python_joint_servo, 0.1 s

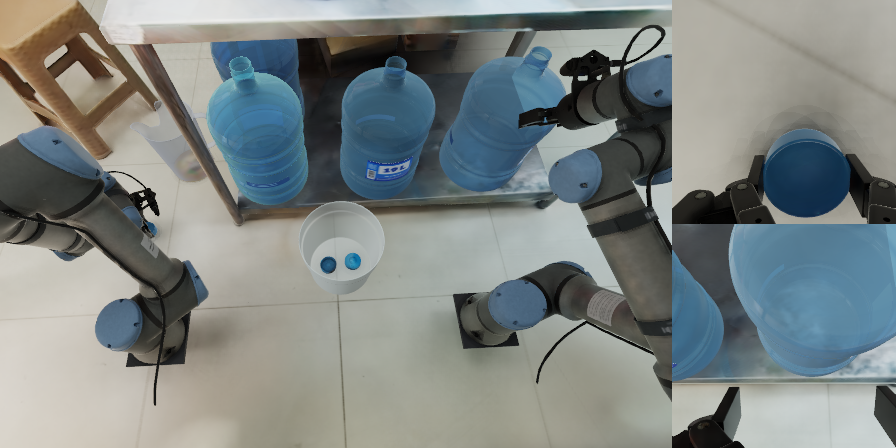R joints -71 -54 -111 -76 82 15, 378 -535 530, 49 2 -87, 1 -100 -1, 88. L joints -53 -112 -139 -19 92 98, 385 621 30, -2 3 -100, -88 -48 0, 57. Camera -167 -26 1181, 43 -2 -90, -5 -100 0
right.servo_j([-1.245, -0.943, -1.943, -1.326, 1.432, 0.270])
right.gripper.move(0.088)
left.servo_j([-0.927, -1.955, -2.419, -0.336, 1.600, 1.705])
left.gripper.move(0.057)

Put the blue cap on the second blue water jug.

left.servo_j([-0.928, -1.907, -2.414, -0.387, 1.602, 1.704])
left.gripper.move(0.040)
